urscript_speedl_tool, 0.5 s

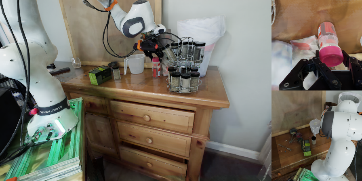R 112 234 844, 24 91 35, -82 0 57, 53. Camera 347, -4 46 89, 100 9 0

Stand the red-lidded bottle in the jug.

speedl(in_tool([-0.007, 0.003, -0.023, 0.00, 0.00, -0.01]), a=5)
rq_move(218)
